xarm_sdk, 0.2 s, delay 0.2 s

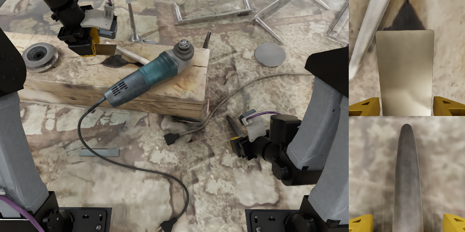R 251 -203 15, 56 28 -78, 45 -89 0, 50. L 448 234 207, -2 -17 -98, -100 5 1, 39. Camera 42 0 638, 41 2 -91, 1 -100 -2
right.set_servo_cartesian([251.0, -203.4, 15.4, 180.0, -39.2, 26.7])
right.set_gripper_position(457)
left.set_servo_cartesian([448.4, 234.5, 206.8, 179.2, -10.1, -92.7])
left.set_gripper_position(357)

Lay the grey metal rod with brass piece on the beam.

right.set_servo_cartesian([249.9, -203.4, 14.8, 180.1, -38.6, 26.6])
right.set_gripper_position(419)
left.set_servo_cartesian([449.6, 235.0, 208.2, 179.8, -10.1, -92.7])
left.set_gripper_position(0)
